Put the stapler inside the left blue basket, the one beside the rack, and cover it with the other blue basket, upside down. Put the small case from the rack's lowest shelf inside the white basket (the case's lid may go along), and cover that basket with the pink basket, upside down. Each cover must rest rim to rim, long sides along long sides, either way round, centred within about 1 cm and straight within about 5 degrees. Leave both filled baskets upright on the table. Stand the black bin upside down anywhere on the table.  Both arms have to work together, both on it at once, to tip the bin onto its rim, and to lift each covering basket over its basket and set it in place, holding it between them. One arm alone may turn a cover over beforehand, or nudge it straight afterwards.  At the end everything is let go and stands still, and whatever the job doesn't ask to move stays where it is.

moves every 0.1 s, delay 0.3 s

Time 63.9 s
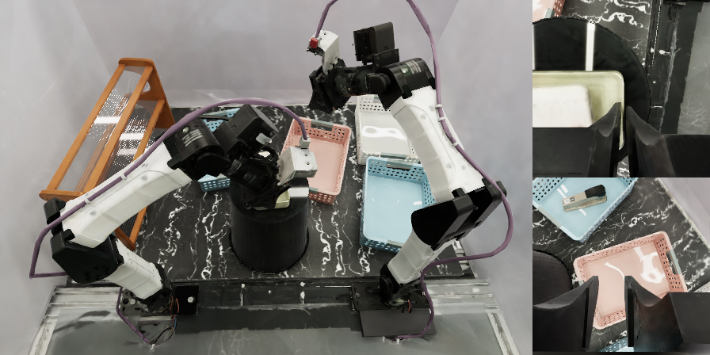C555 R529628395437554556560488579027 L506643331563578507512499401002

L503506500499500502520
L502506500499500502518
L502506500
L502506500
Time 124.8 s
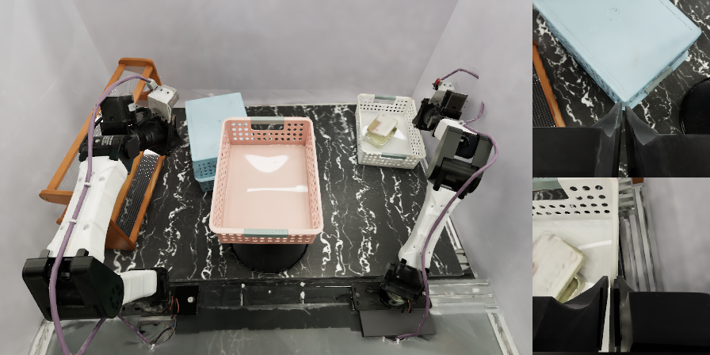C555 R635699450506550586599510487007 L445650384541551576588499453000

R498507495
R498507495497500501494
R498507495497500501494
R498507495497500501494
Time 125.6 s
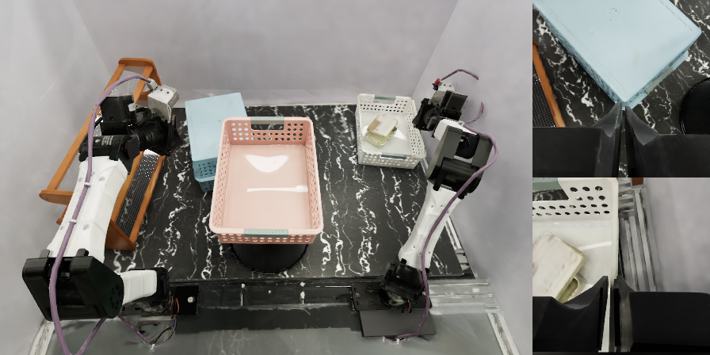C555 R635699451506549587599510487007 L445650384541551576588499453000

R486487487496500502494
R468477478496500502494
R452467472496499502494
R436463470497498502494
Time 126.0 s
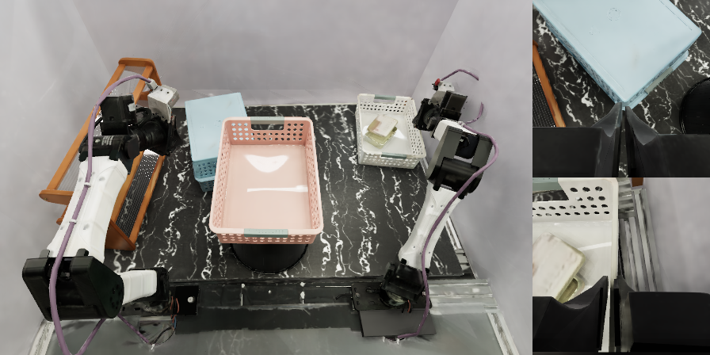C555 R635699450507549587599509487007 L445650384541551576588499453000

R428458475500497501494
R429455479504498501494
R434452482507499500494
R438451483508501501494
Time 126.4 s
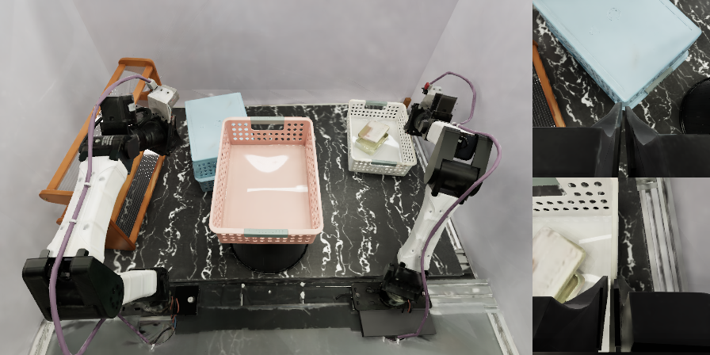C555 R621699441505556583599509488007 L445650384541551576588499453000

R441450485510502501494
R445461486511502501494
R448473486511503502494
R467485495511504502494
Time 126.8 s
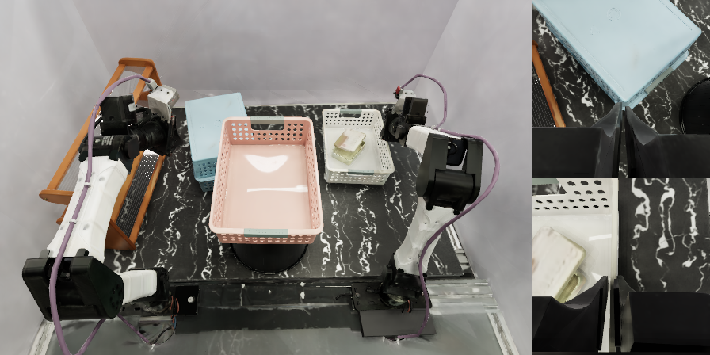C555 R598696431501560580599507493007 L445650384541551576588499453000

R484489505512505502494
R499484512512505501494
R504480513511504501494
R505477514510504501494
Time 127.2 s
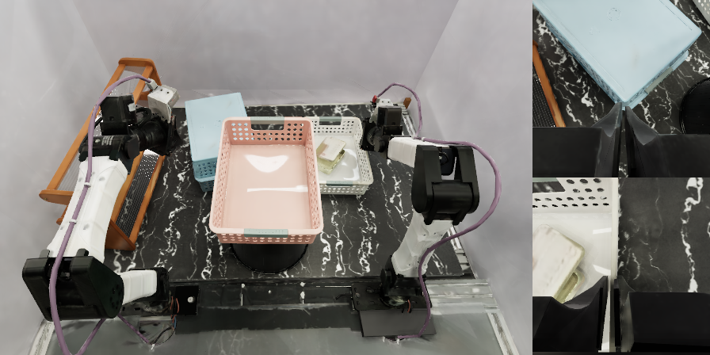C555 R581698423499561580600508496007 L445650384541551576588499453000

R505477513509504501494
R505477513509503501494
R505477513509503501494
R504477513509503501494
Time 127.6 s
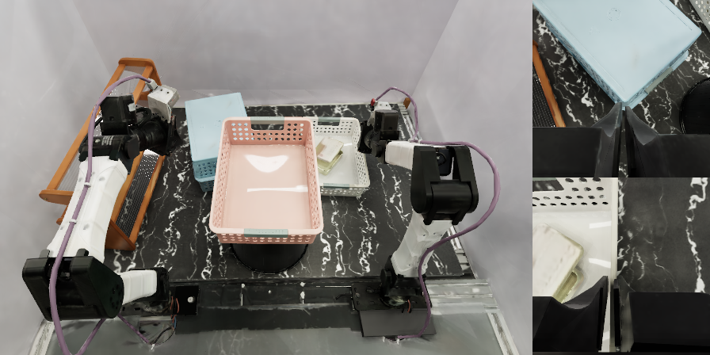C555 R580699423500559581600508495007 L445650384541551576588499453000

R502479511508502501494
R500482509506501501494
R499485507505500501494
R499487505503499501494
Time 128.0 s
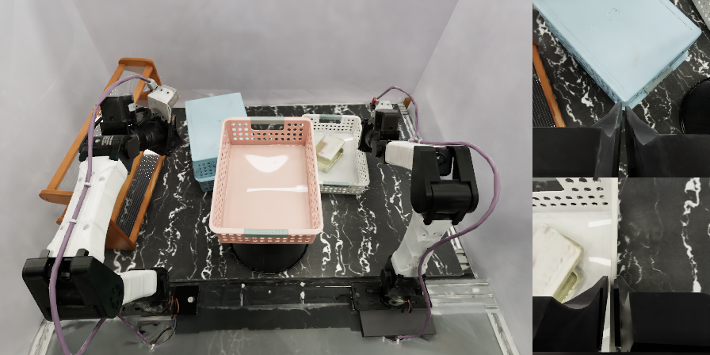C555 R581698424502556583599508492007 L445650384541551576588499453000

R499488504503499501494
R498489503
R498490503
R498492503
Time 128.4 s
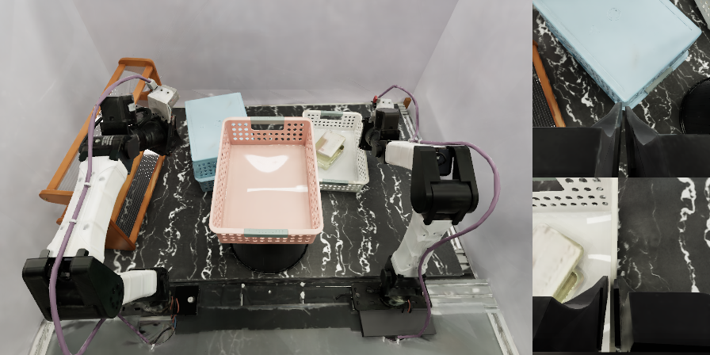C555 R581697425503554584599508492007 L445650384541551576588499453000

R498495502
hold
R499502499
R499503498
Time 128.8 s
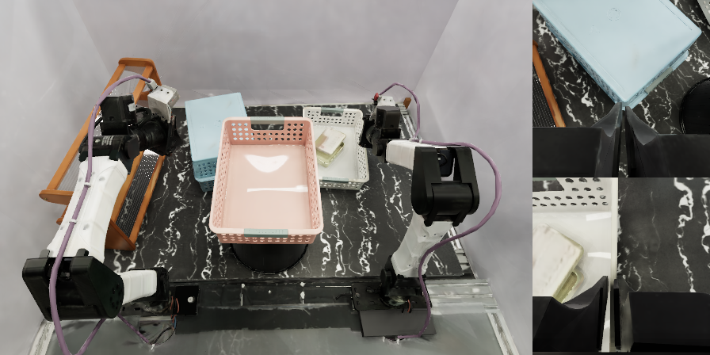C555 R581694426503552585599509492007 L445650384541551576588499453000

R500503498
R500503499
R500503499
R500503499
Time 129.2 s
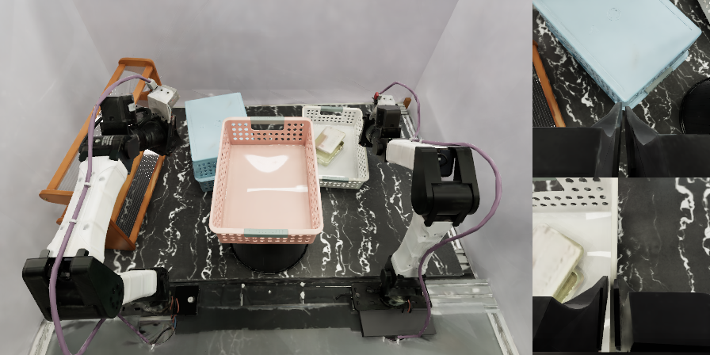C555 R581693427502552586599509493007 L445650384541551576588499453000

R500503499
R500503499
R501510502
R501517505
R501522504
R501528504
R500528501
R500527498
R500524496497500500494
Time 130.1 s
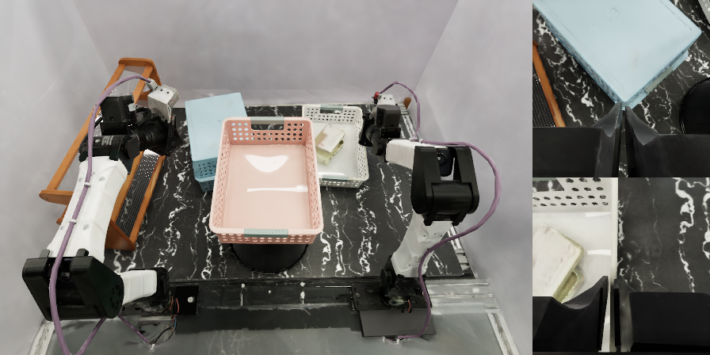C555 R581693428502550587599509493007 L445650384541551576588499453000

R501523496497500500494
R501524495496500500534
R500525494495500500534
R501525493495500500529
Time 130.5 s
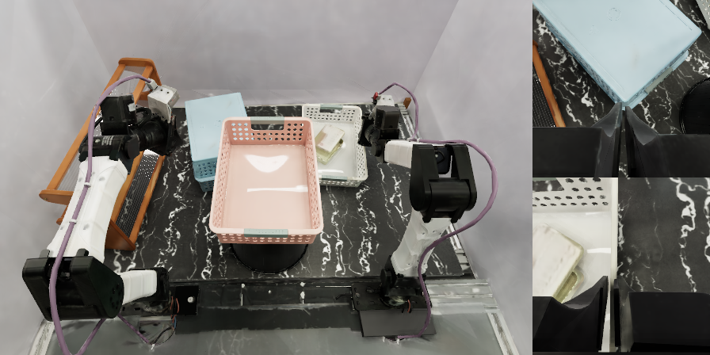C555 R581694429502548588599509493007 L445650384541551576588499453000

R502527490492500499500
R502523490492500499500
R503513494495500498500
R503506495497500498500
